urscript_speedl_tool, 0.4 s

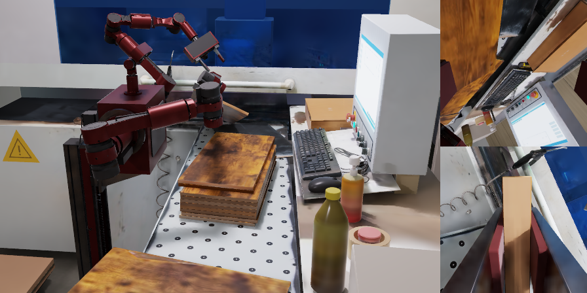R -92 519 2143, -32 25 91, 42 -82 38, 12. L -25 431 2336, 61 72 -33, 77 -44 47, 85. Camera 827, 0 34 94, 100 0 0

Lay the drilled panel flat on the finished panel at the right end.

speedl(in_tool([-0.028, 0.128, -0.185, 0.09, 0.08, 0.42]), a=5) # right
rq_move(255) # right
speedl(in_tool([0.000, 0.000, 0.000, 0.00, 0.00, 0.00]), a=5) # left
rq_move(19) # left
